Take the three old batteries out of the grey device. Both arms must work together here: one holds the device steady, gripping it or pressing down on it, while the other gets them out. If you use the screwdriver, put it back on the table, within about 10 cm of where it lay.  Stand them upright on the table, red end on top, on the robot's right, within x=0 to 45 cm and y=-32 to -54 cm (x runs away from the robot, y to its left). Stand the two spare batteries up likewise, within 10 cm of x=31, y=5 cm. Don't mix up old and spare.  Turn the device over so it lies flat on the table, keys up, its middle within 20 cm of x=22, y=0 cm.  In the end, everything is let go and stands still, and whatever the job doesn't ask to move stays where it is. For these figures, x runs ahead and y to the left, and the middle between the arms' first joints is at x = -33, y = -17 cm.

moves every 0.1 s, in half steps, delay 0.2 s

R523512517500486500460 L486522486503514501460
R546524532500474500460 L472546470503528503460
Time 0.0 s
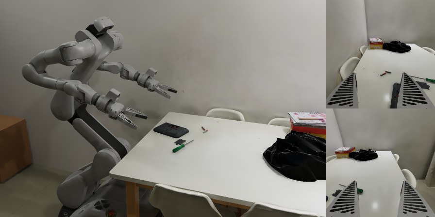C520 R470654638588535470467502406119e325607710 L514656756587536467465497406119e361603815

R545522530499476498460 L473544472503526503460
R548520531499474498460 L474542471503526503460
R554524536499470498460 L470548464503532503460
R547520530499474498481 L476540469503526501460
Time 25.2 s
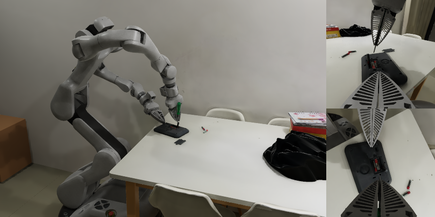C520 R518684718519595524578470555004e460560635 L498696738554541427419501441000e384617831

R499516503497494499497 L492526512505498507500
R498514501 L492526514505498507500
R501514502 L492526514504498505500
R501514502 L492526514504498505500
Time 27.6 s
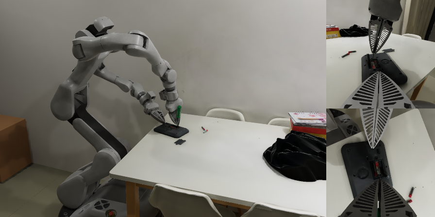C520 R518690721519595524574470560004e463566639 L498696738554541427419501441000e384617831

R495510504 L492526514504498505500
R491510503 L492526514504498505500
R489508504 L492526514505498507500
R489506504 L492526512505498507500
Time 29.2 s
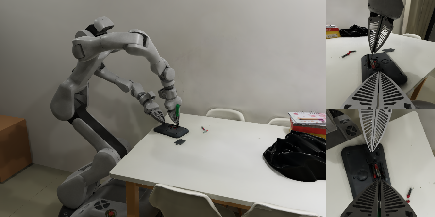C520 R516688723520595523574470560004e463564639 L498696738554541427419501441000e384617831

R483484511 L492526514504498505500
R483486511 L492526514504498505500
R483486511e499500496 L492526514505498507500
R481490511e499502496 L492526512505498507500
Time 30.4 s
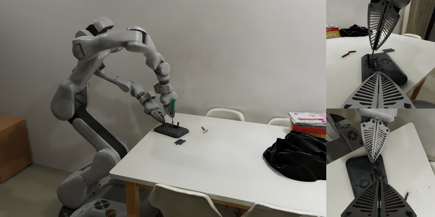C520 R510682729520595524574470560004e463562640 L498696738554541427419501441000e384617831

R493492505 L492526514504498505500
R495482504 L492526514505498507500
R495472504 L492526512505498507500
R496480501 L492526512505498507500
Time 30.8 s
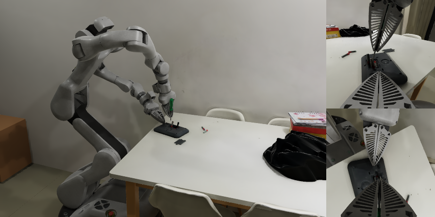C520 R508682730519595524574470560004e463561640 L498696738554541427419501441000e384617831

R497492499 L492526514504498505500
L492526514504498505500
L492526514505498507500
L492526512505498507500
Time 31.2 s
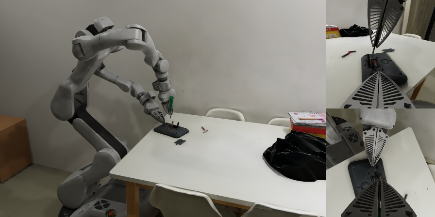C520 R507679730519595524574470560004e463559640 L498696738554541427419501441000e384617831

L492526514505498507500
L492526514504498505500
L492526514504498505500
R497500499504514505497 L492526514505498507500
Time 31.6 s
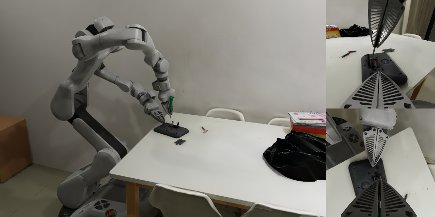C520 R507678730519595524574470560004e462559640 L498696738554541427419501441000e384617831

R495500498505530509497 L492526512505498507500
R496502501507538508497 L492526514505498507500
R494504500507538508497 L492526514505498507500
R493504498507538508497 L492526514504498505500
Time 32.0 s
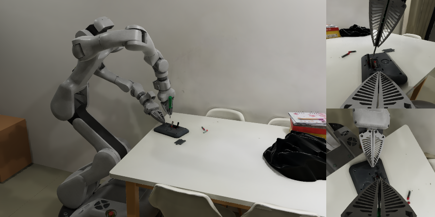C520 R506678730518595524583472548004e463561640 L498696738554541427419501441000e384617831

R495504498507538508497 L492526514504498505500
R493506498507538508497e500556494 L492526514505498507500
R493506498507538508497e500562494 L492526512505498507500
R490510495508538510497 L492526512505498507500
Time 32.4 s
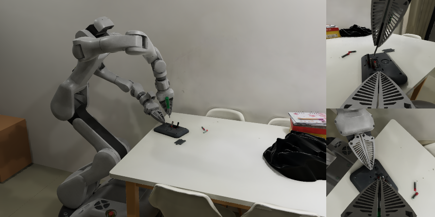C520 R505678730520595523594475523004e463568639 L498696738554541427419501441000e384617831

R492508496508538510497 L492526514504498505500
R496508495508538510497 L492526514504498505500
R494510496505538509497 L492526514505498507500
R494510496505538509497e500524504 L492526514505498507500
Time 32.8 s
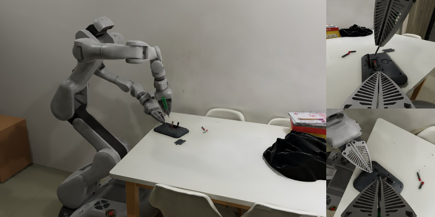C520 R504678730520595524598481496004e463578639 L498696738554541427419501441000e384617831

R494510496508538510497e499504498 L492526514505498507500
R508498499508538505497 L492526514505498507500
R509496497507540506497 L492526514505498507500
R504500499507540506497 L492526514504498505500
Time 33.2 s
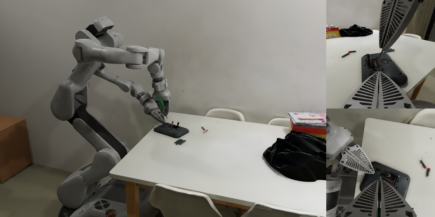C520 R501679729519596523594489469004e462584639 L498696738554541427419501441000e384617831

R506502500508538505497e496490489 L492526514504498505500
R503504497507538508497e494490485 L492526514504498505500
R508494497507540506497 L492526514505498507500
R507498495507540506497 L492526512505498507500
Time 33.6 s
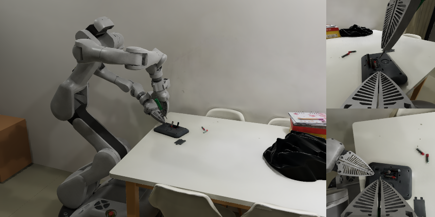C520 R499679729519596522583497445004e461584638 L498696738554541427419501441000e384617831

R503502497507538506497 L492526514505498507500
R499502496507538506497 L492526514505498507500
R495504498507540508497e494476485 L492526514505498507500
R497504497507540508497e497468486 L492526514504498505500
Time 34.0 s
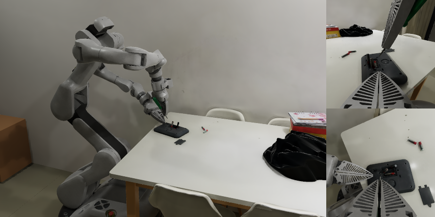C520 R500678729520596522565504424004e460584635 L498696738554541427419501441000e384617831

R508492499507538506497 L492526514504498505500
R505496496507538506497 L492526514504498505500
R500502496507540506497 L492526514505498507500
R497506497507540508497e497480491 L492526514505498507500
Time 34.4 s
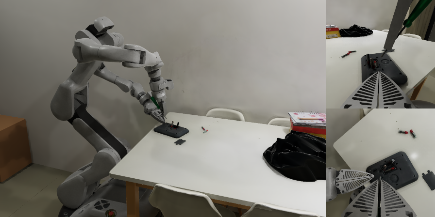C520 R498679729519596521542512410004e459581633 L498696738554541427419501441000e384617831

R496506500508538510497e500472496 L492526514505498507500
R508498499507538506497 L492526512505498507500
R504502500507538506497 L492526512505498507500
R501512497507538508497e500496500 L492526514504498505500
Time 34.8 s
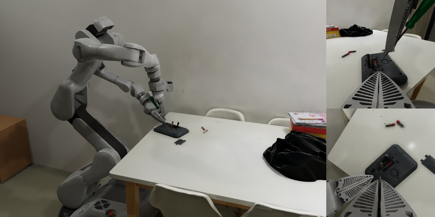C520 R497680728519596521515518403004e458579631 L498696738554541427419501441000e384617831

R503516501507540508497e503492503 L492526514504498505500
R516518503507536506497 L492526514505498507500
R517522505505532507497 L492526514505498507500
R512524504505524507497 L492526514505498507500
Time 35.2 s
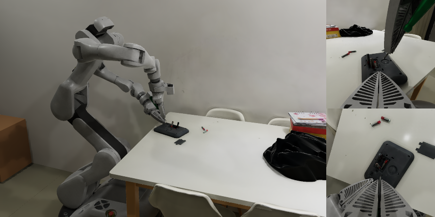C520 R498682728519596521488523403004e458580631 L498696738554541427419501441000e384617831

R510520503503518503497 L492526514504498505500
R507518502501512502497e505506509 L492526514504498505500
R508514504501510502497e505502509 L492526514505498507500
R511510500501508502497 L492526514505498507500
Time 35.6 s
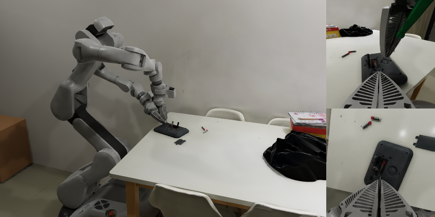C520 R500685729519596520473525407004e458583632 L498696738554541427419501441000e384617831

R511510500 L492526514505498507500
R507512502 L492526514505498507500
R505512502 L492526514504498505500
R504512500 L492526514504498505500
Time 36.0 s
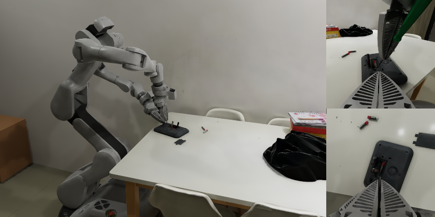C520 R501687729519596520469525408004e459584633 L498696738554541427419501441000e384617831

R504508499 L492526514505498507500
R502504499 L492526514505498507500
L492526514505498507500
L492526514504498505500
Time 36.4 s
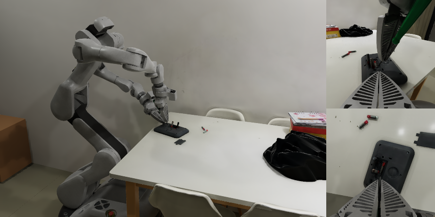C520 R502688730518596520468525409004e459585634 L498696738554541427419501441000e384617831

L492526514504498505500
L492526514505498507500
L492526512505498507500
L492526514505498507500
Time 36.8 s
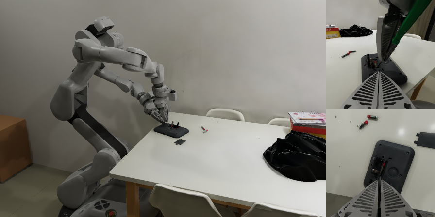C520 R502689730518596520469525408004e459585634 L498696738554541427419501441000e384617831

L492526514505498507500
L492526514504498505500
R498504501 L492526514504498505500
R497506503 L492526514505498507500
R499506503 L492526512505498507500
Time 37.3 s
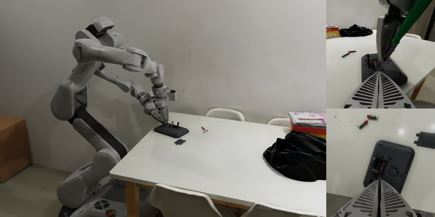C520 R502689729519596520468525408004e459585634 L498696738554541427419501441000e384617831

R501506502 L492526514505498507500
R502506499 L492526514504498505500
R502506499 L492526514504498505500
R502506499 L492526514505498507500
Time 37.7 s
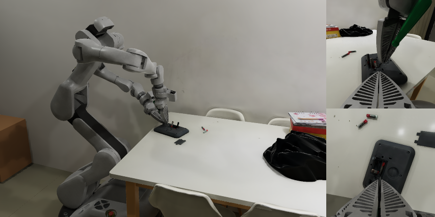C520 R502690730519596520468525409004e459586634 L498696738554541427419501441000e384617831

R500506500 L492526514505498507500
R500504500 L492526514505498507500
R499504498 L492526514505498507500
R501504497 L492526514505498507500
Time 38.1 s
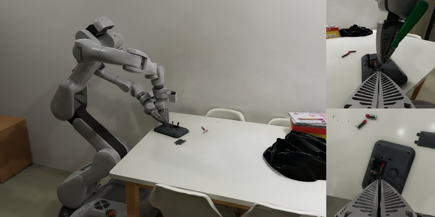C520 R503691729519596520468525409004e459586634 L498696738554541427419501441000e384617831

R503504497 L492526514504498505500
R502504495 L492526514504498505500
R504502494 L492526514504498505500
R505500492 L492526514505498507500
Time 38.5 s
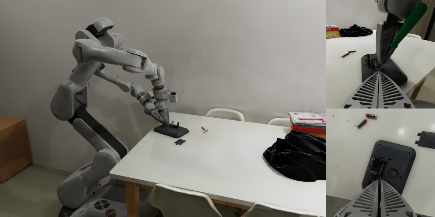C520 R503692729519596520469525408004e459586634 L498696738554541427419501441000e384617831

R507500491 L492526514505498507500
R509494490 L492526514505498507500
R509490490 L492526512505498507500
R509486490 L492526514505498507500
